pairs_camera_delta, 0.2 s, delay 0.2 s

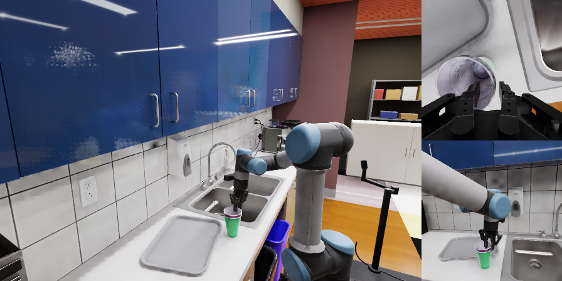R 140 344 1238, -10 99 12, 69 -2 72, 29. Camera 746, 0 -98 -22

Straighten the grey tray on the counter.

position x=+1 y=-21 z=-3 grip=-1
